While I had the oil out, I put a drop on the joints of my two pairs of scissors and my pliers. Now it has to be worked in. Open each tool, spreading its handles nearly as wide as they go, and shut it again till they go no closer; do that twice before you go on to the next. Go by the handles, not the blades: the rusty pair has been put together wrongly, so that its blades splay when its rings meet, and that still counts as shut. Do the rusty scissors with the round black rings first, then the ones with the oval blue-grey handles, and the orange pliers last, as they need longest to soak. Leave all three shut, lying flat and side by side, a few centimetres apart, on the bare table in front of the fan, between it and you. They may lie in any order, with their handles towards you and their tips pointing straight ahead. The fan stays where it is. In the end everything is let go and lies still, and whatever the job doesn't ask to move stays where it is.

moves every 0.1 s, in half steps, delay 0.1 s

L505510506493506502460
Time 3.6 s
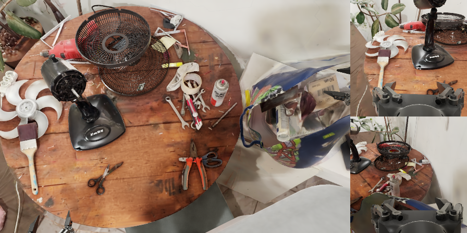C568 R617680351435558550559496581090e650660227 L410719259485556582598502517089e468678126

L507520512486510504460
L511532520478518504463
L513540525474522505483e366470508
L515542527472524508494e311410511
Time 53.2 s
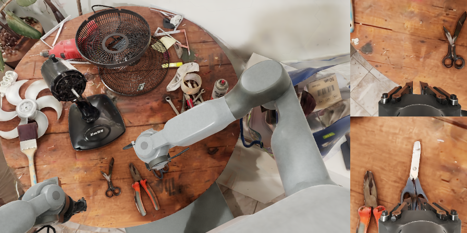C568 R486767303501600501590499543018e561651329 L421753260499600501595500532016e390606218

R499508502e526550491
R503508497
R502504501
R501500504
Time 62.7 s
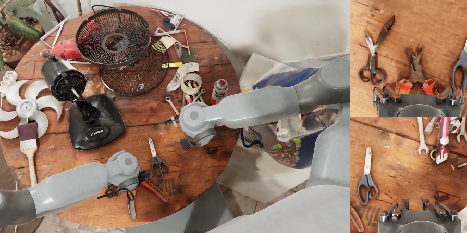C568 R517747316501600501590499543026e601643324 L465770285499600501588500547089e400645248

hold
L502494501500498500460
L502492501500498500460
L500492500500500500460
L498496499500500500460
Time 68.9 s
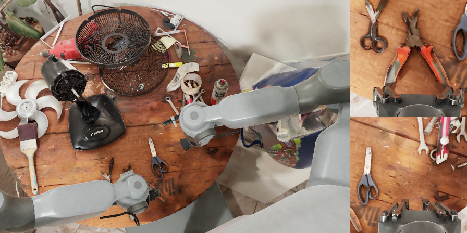C568 R517747316501600501590499543026e601643324 L472766268498600501589501545089e399642248

L477480556501494498500
L472492558502492501500
L476496551502492499500e493506488
L481498544502494499500e492512485
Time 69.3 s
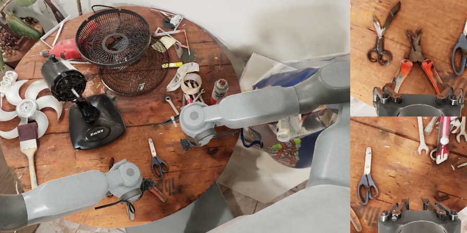C568 R517747316501600501590499543026e601643324 L467763278499600500587501549089e398639246

L479500542502494499500
L492498527
L497508516
L502516513
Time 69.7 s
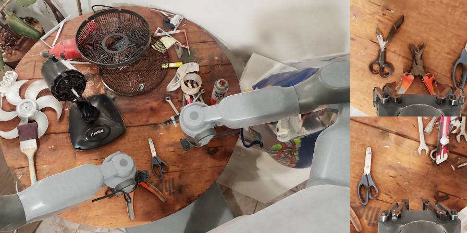C568 R517747316501600501590499543026e601643324 L463764283499600501586501551089e397641245

L501518511500498500500
L503510505
L505508504e501514498
L506510502e501514498
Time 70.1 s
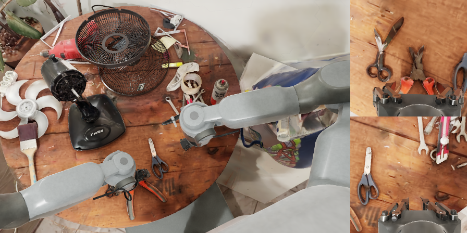C568 R517747316501600501590499543026e601643324 L463767284498600501586501552089e398643246

L506512502
L505510504
L507512504
L507510504
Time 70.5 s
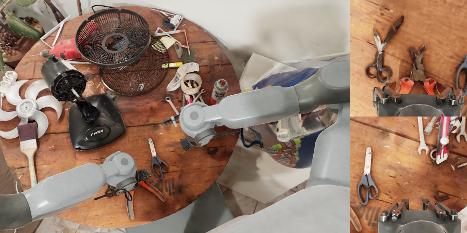C568 R517747316501600501590499543026e601643324 L463769284498600501585501552089e398644246

L506506502
L506502502
L506500502
L505500504
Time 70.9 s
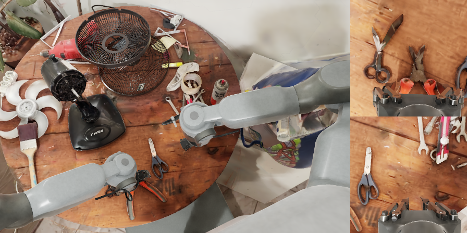C568 R517747316501600501590499543026e601643324 L463770284498600501585501552089e399645246

L507500504
L506500502
L504498501
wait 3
L500496500501500498460
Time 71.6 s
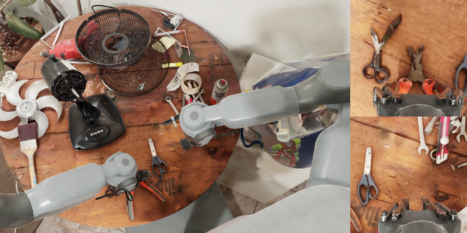C568 R517747316501600501590499543026e601643324 L464770284499600501586501552089e399645246

L500492500500500500460
L499494502500500500460
L498498499500500500460
L498498499500500500460
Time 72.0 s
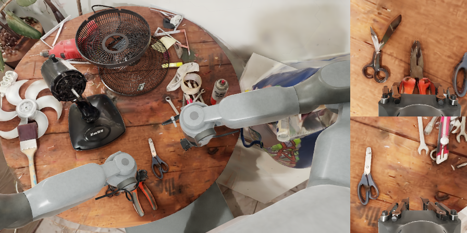C568 R517747316501600501590499543026e601643324 L464769284499600501585500552061e398645246

L498498499500500500460
L500490500500500500460
L498482499
L500474500
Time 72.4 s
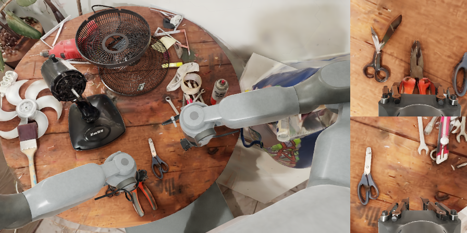C568 R517747316501600501590499543026e601643324 L464768284499600501585500552061e398644245

L499472502
L501482502
L500492500
hold
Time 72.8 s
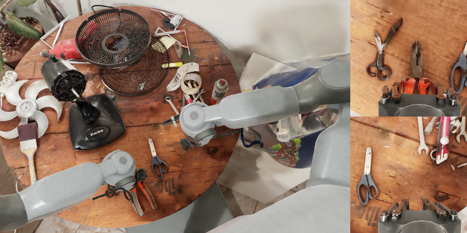C568 R517747316501600501590499543026e601643324 L464764284499600501585500552061e397642245

hold
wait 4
L491500529500504500490
L483500558500506500490
L478500575502506501490
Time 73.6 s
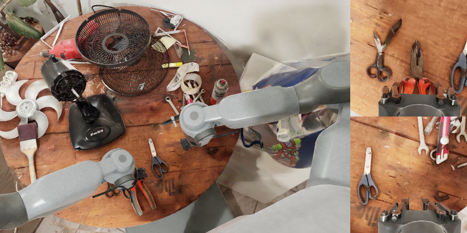C568 R517747316501600501590499543026e601643324 L462764288499600500587500549061e398642246

L479502565
L483502551502504501490
L486500542
L492500527e503512503
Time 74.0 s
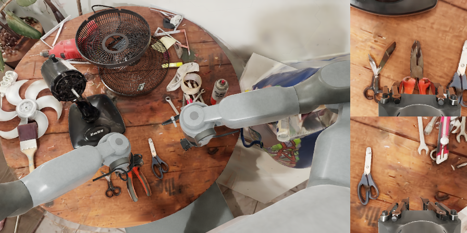C568 R517747316501600501590499543026e601643324 L459764299499600501589500547061e400641250

L494506519e504518501
L495514515498502499490
L495514515
L498508514
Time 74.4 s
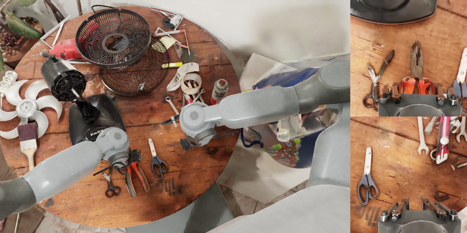C568 R517747316501600501590499543026e601643324 L458765302499600501589501546061e401643251

L500510506
L501512502
L502514501
L500514500
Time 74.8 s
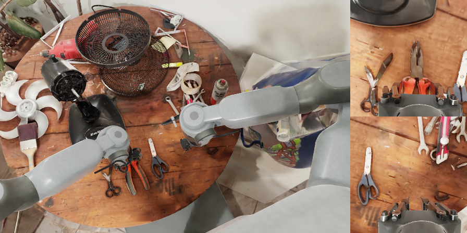C568 R517747316501600501590499543026e601643324 L458767303499600501589500546061e402644252

L500514500
L501510498
L501506498
hold
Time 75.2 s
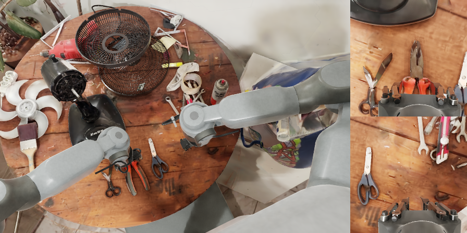C568 R517747316501600501590499543026e601643324 L458769303499600501589500546061e403645252

hold
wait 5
L500498500502500501514
L500498500502500501514
L502476499500502500512
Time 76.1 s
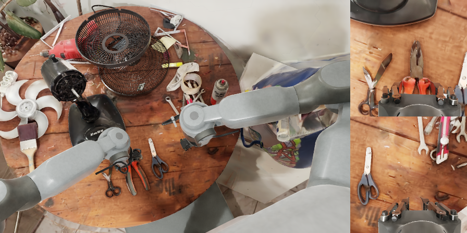C568 R517747316501600501590499543026e601643324 L458769303499600501589500546071e402644251

L498454501
L494444486
L489448466
L487460444
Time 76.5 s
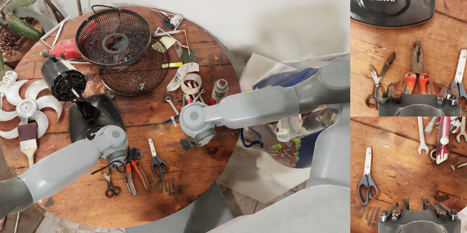C568 R517747316501600501590499543026e601643324 L457759300499600501589500545074e399640247

L486468433
L486476435e469494443
L489478445e474498446
L493480452
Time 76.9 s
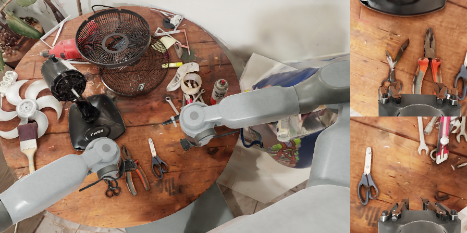C568 R517747316501600501590499543026e601643324 L453754288499600501589500545074e393637238

L494484458
L491486466
L493490475
L494492479
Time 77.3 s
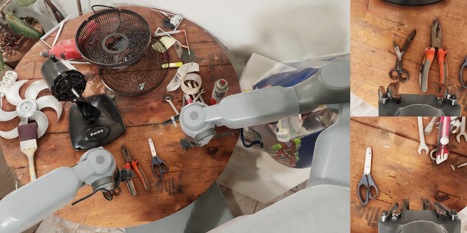C568 R517747316501600501590499543026e601643324 L452751282499600501589500545074e390636231

L495494482
L494494484
L495494488
L495494488
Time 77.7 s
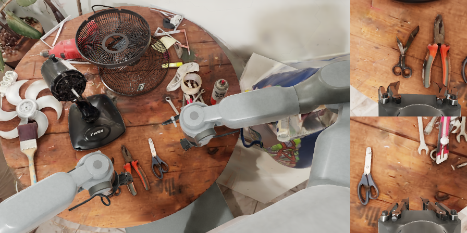C568 R517747316501600501590499543026e601643324 L451750279499600501589500545074e389635228

L495496488
L495496488
L497496491
L497498495
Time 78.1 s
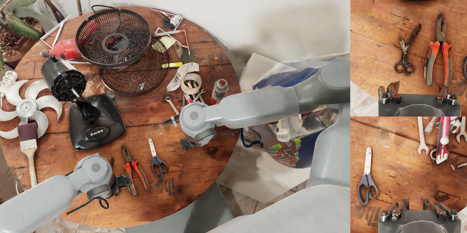C568 R517747316501600501590499543026e601643324 L451749277499600501589500545074e388635226

L497500497e498508493
Le498508493
hold
hold
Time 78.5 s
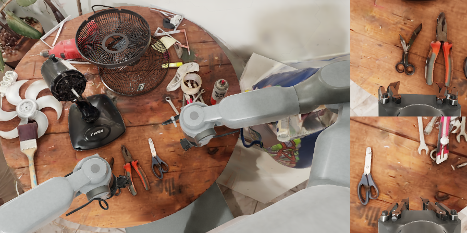C568 R517747316501600501590499543026e601643324 L451749277499600501589500545074e388635225

hold
hold
hold
hold
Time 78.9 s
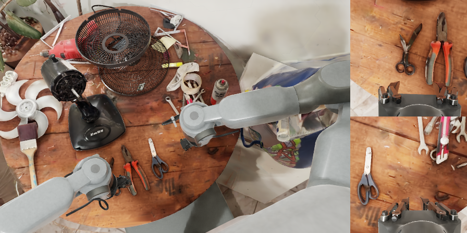C568 R517747316501600501590499543026e601643324 L451749277499600501589500545074e388635225

hold
hold
hold
hold
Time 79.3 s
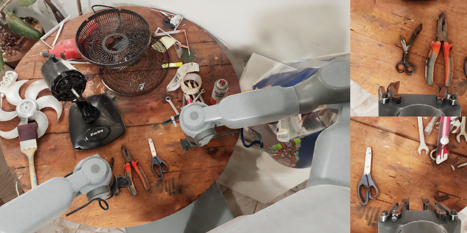C568 R517747316501600501590499543026e601643324 L451749277499600501589500545074e388635225

hold
hold
hold
hold
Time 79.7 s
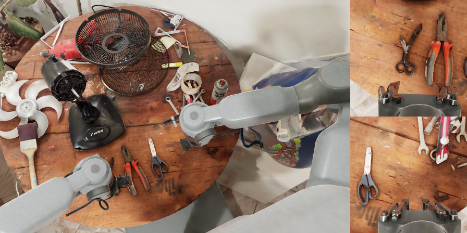C568 R517747316501600501590499543026e601643324 L451749277499600501589500545074e388635225

done
